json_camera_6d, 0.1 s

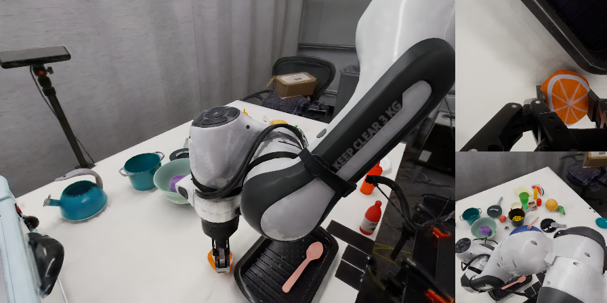R -13 238 500, 2 84 54, 8 53 -84, 43. Camera 496, -2 -85 -53
{"arm": {"position": [-0.013, 0.238, 0.500], "rotation": [0.996, -0.058, 0.062, 0.083, 0.533, -0.842], "gripper": 0.043}}

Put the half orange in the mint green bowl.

{"arm": {"position": [-0.013, 0.212, 0.483], "rotation": [0.996, -0.061, 0.063, 0.086, 0.532, -0.842], "gripper": 0.002}}
